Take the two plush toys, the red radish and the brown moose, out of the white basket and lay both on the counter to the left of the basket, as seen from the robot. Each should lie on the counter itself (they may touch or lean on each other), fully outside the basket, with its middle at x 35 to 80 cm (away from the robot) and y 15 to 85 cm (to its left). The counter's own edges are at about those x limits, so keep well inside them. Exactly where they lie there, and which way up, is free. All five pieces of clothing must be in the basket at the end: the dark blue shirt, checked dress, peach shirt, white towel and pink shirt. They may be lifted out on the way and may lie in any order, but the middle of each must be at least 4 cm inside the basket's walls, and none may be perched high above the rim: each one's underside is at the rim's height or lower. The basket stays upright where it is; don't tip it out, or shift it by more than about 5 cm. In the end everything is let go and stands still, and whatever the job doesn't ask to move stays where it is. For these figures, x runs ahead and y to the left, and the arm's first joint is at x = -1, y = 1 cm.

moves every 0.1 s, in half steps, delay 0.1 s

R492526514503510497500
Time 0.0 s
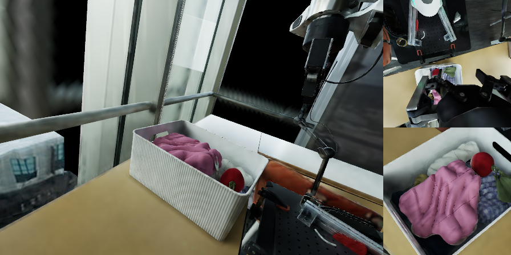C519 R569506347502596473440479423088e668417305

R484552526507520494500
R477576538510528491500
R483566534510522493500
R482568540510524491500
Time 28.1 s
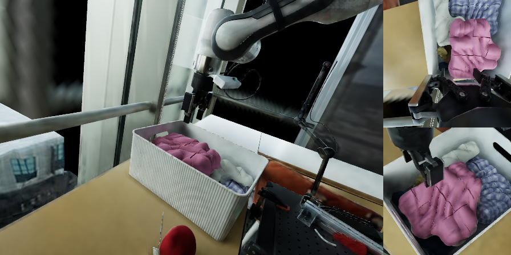C519 R516551406500600503445502417077e609438346

R489512506493498501500
R491508505
R492504503
R495500498
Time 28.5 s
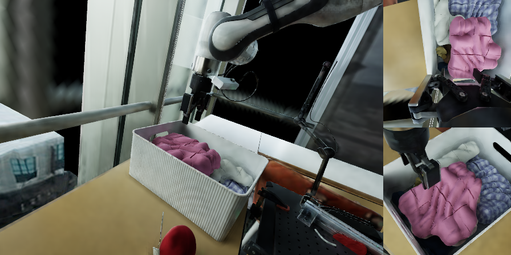C519 R515552407500600500445500416077e608440347

R497498497
R500496496
R502498496
R503498497
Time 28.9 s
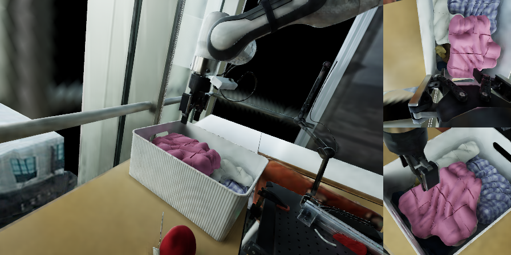C519 R514552407500600499445499416077e607440347

R504498500
R504498500
R504498500
R503498497
R503498497
R503498497
R506528496
R510558493
R512586492
R505578498
R501584503
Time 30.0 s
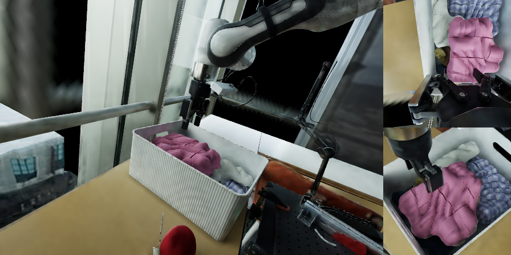C519 R516560405501600498446499416077e606442348

R497584507
R495590511505502502500
R494596513505502502500
R494574513505502502460
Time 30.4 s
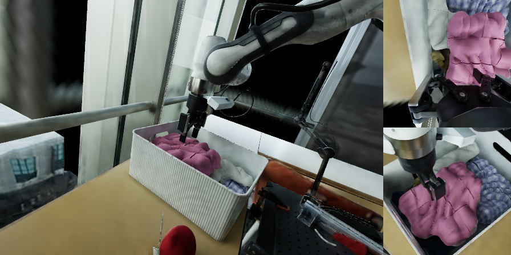C519 R516571404501600497445498416077e604446350

R494548515507500503460
R492524514507500503460
R492510514507500503460
R494506515508500501460
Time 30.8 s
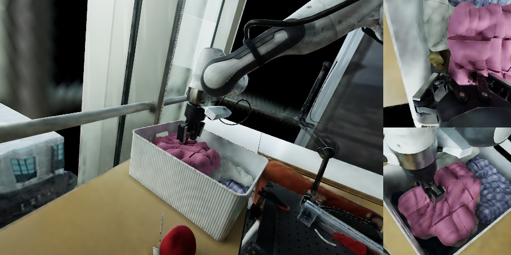C519 R516576404501600497445498416055e602448352

R494506513506500501460
R495508511506500501460
R496508509504500500460
R498508505
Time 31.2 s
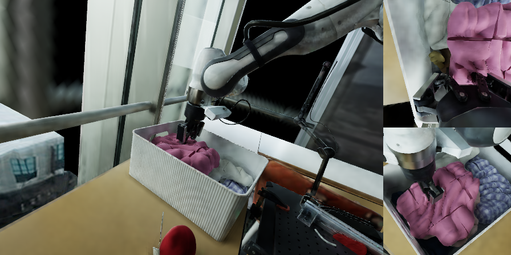C519 R516577405500600499446499416055e602448352

R498506504
R498504504
R499502502
R499462502
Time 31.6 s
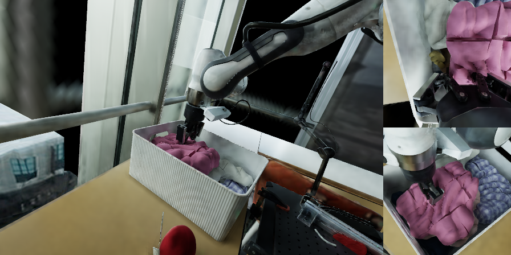C519 R516577405500600499445500416055e602448351

R500422500
R507386490
R515356476
R526342461
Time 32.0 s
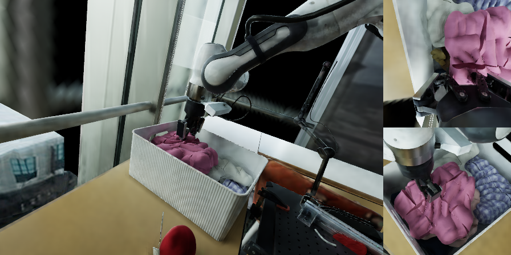C519 R515568407499600501445500416055e604445349

R539342445
R541386446
R539430451495500498490
R533466460493502497490
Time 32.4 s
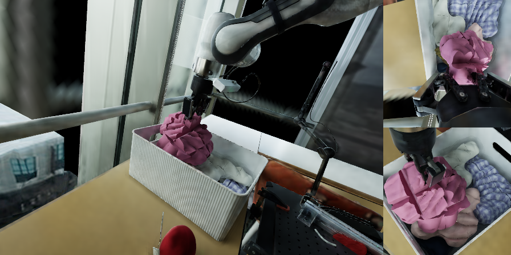C519 R516551405499600503445502416055e609438345

R528486466493502497490
R524490471493500497490
R520488474492500499490
R518484475494500499490
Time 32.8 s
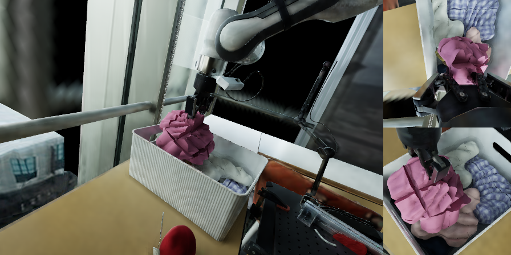C519 R518550402500600502445502417055e611435343

R512484481
R507488488
R504494495
hold
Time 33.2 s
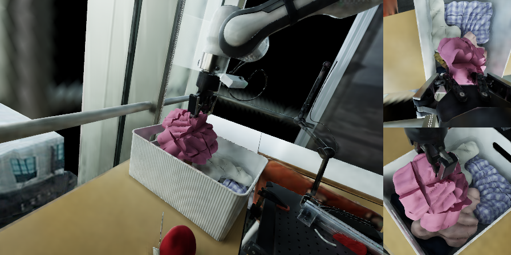C519 R519548400500600500444500417055e612434342

R499504506
R498504505
R496502505
R494502504
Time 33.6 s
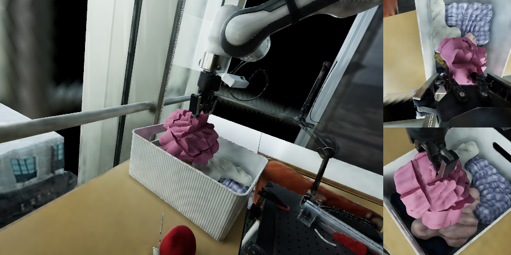C519 R520548400500600500445500417055e613433342

R493502501
R493502501
R494502504
R494502504
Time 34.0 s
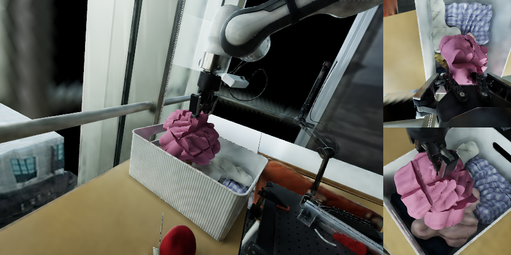C519 R520548399500600500445500416055e613433342

R496502505
R496502505
R496502505
R494502504
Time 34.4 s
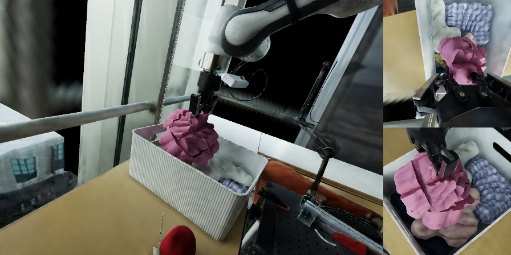C519 R520548399500600500445500416055e613433342

R494502504
R496502505
R497502503
hold
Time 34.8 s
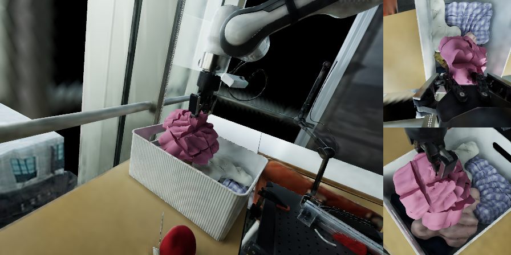C519 R520548400500600500445500416055e613433342

hold
hold
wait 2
R519502476
R537502451
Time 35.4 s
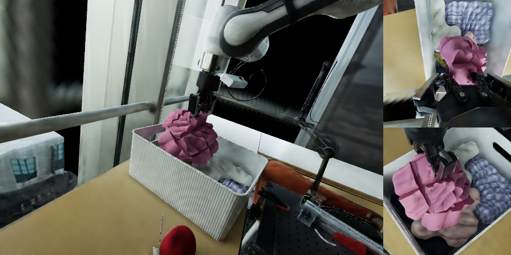C519 R519548400500600500445500416055e613433342

R551502433
R565498415
R576492407
R579488404
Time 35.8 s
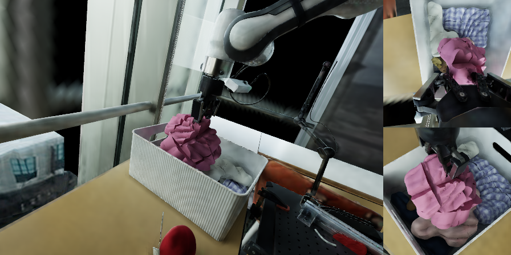C519 R524551392500600499446499416055e616430339

R583490401
R585494400
R584498403
R578520412
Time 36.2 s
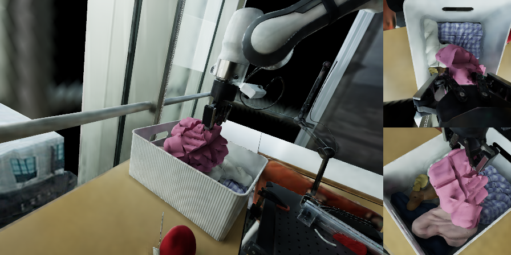C519 R533551381500600499446499416055e622425333

R571538422503504499490
R562550433
R547538453
R533536469
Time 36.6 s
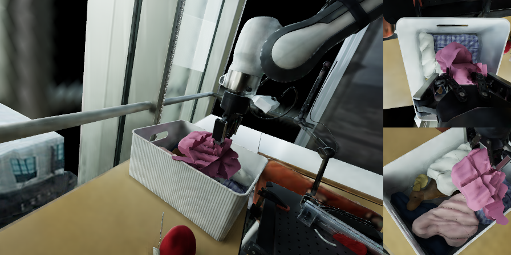C519 R540557372501600499446499416055e625423329

R522534479
R516536483
R513538486
R512538488
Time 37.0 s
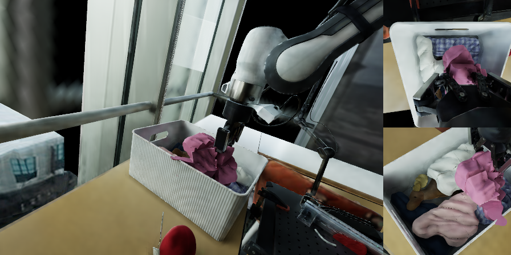C519 R541561371500600499445499416055e624423330

R511534490
R510532491
R510530491
R510528491
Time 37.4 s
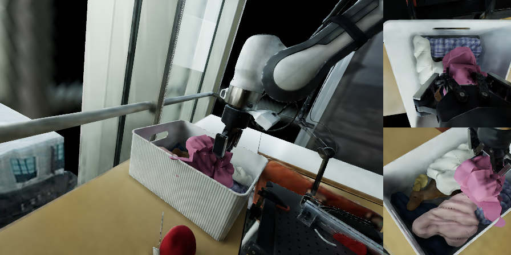C519 R541565370500600498445498416055e622424331

R512526492
R512522492504502500534
R512518492505502498534
R515516491505502498534
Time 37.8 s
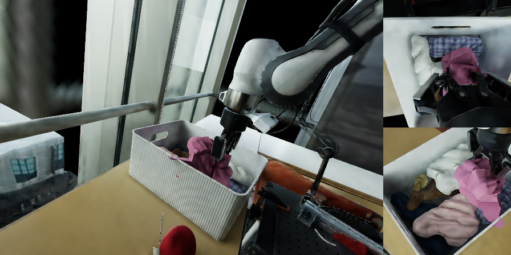C519 R541567370499600498445498417062e621425332

R514512493505500498526
R514508493504500500517
R513506495504500500508
R511504494
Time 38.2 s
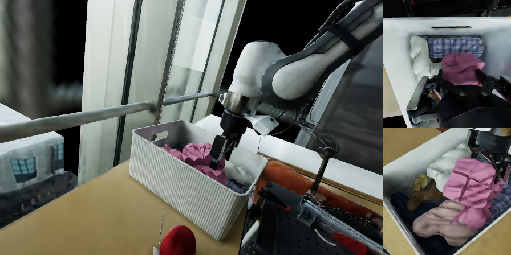C519 R541568370500600499445499417088e621425332

R509500495
R505496498
R504494500
R504492502
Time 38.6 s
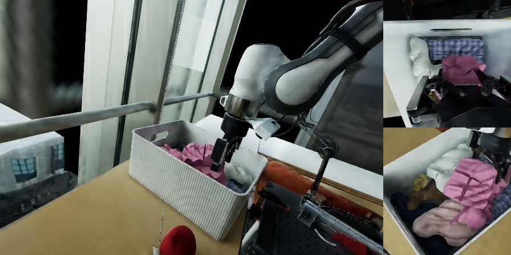C519 R542569369500600500445500417088e621425332

R502492501
R502494501
R503496499
hold
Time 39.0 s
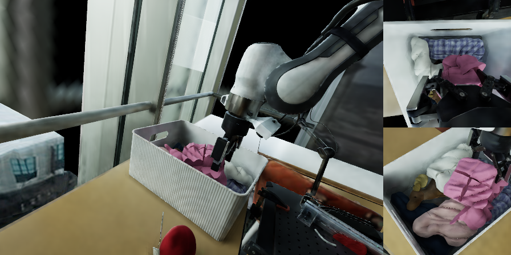C519 R542568370500600501444500417088e621425331

hold
hold
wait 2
R500456500
R498412499
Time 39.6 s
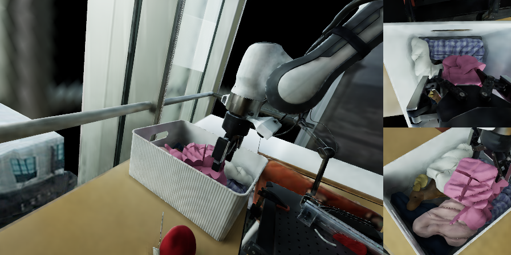C519 R543568370499600501445500417088e623424330

R488390519500492496500
R476384535502486496500
R461422555501482494493
R452468571501482494493
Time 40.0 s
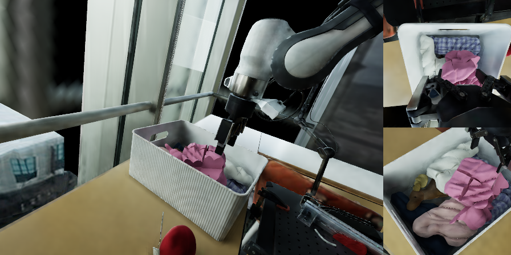C519 R540552373500600503448503415086e627422328

R449506582501482492495
R443532591500482491495
R439544594497482492495
R435548594497484492500
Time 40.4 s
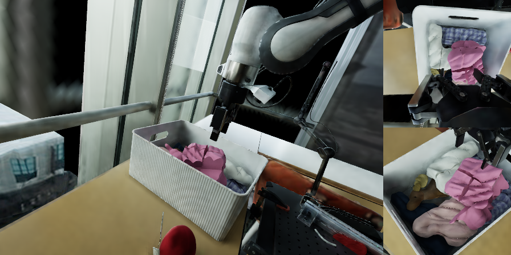C519 R534551384501600506455506411075e623424331

R434546596499484493496
R432544595499486493500
R435540589499486493500
R448534569498488495500
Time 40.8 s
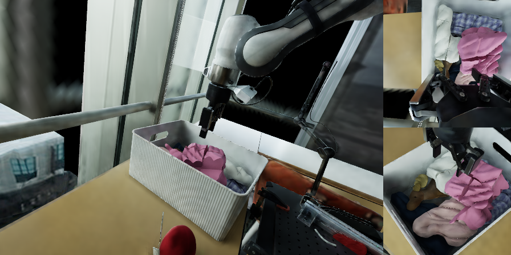C519 R527555396502600507460508408071e615430338

R454532561498490495495
R461530555496490494495
R465528550496492494500
R467526547498492495500
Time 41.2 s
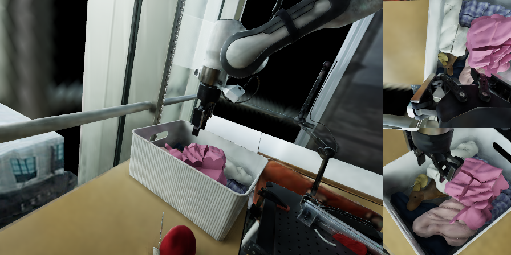C519 R522557403503600508464509407066e610435342

R471526542498494495500
R476524535497494497500
R477524532497494497500
R481522529497494497500
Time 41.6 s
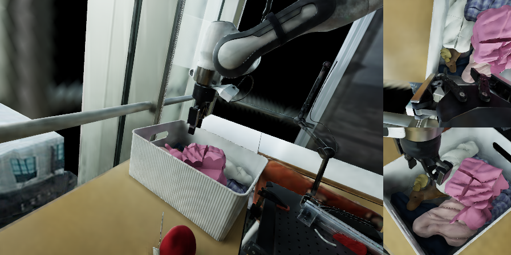C519 R519558407504600509465510407066e608438345

R481522529495494496500
R484522528495494496500
R485520524495496496500
R488520519
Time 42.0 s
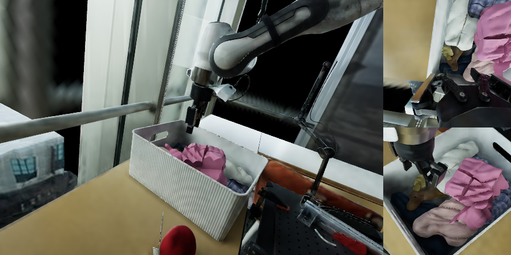C519 R518559409504600509467510406066e606440346

R492518514
R493518512
R493516510
R493514510
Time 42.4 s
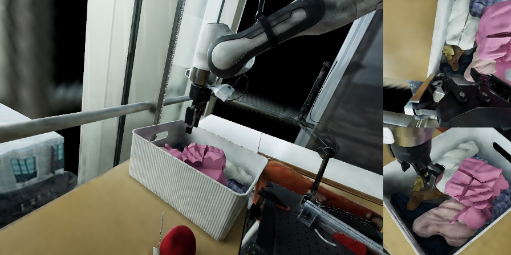C519 R518560410505600508467510406066e605442347

R493510506
R493506501
R495502496
R498498495
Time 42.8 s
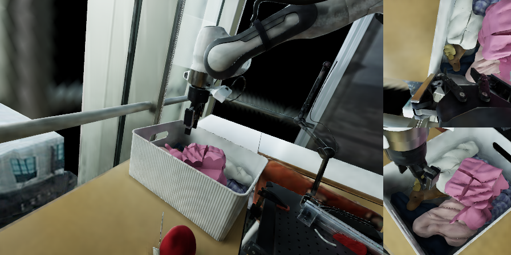C519 R517562411506600507468509406066e604444348

R500496496
R502496496
R503496497
R503498497
R503498497
R503498497
R503498497
R503498497
R504528500
R506558501
R507574503
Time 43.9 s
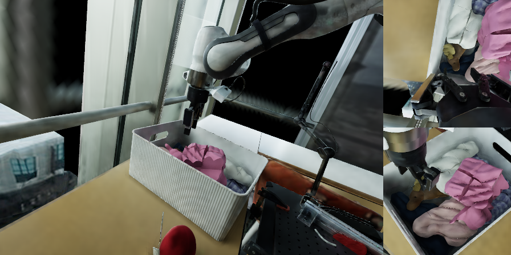C519 R517563411506600507468508406066e603445349

R502594510
R500604515
R496598518505500504500
R496592520505498504500
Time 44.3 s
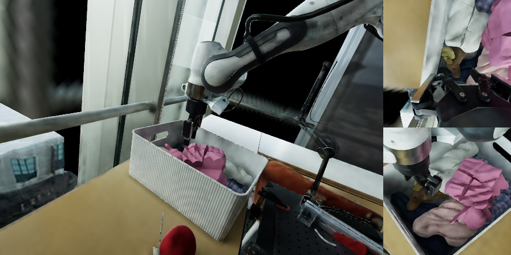C519 R519576411507600505468507406066e601449352

R496580520505498504500
R496568520505498502500
R493558521507498503500
R490550522507498503500
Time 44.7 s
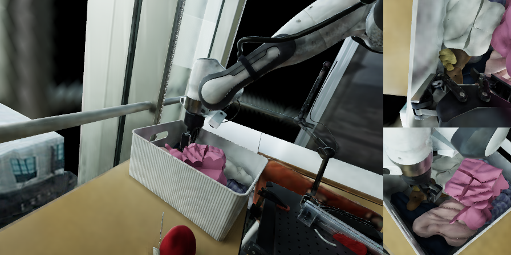C519 R520585411506600504468506406066e599454354

R488536523507498503500
R489532521502498505492
R488534517499498506492
R489538515496498509495
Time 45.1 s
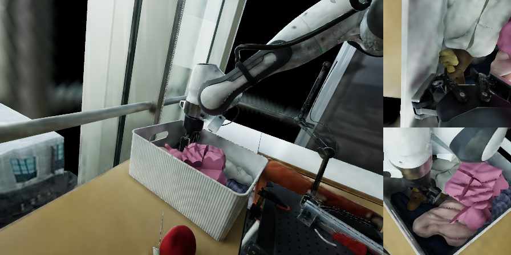C519 R520588412506600505468506406058e598456355

R488546508493498510500
R487550505491498511500
R491554505489500510500
R493552506492500509500
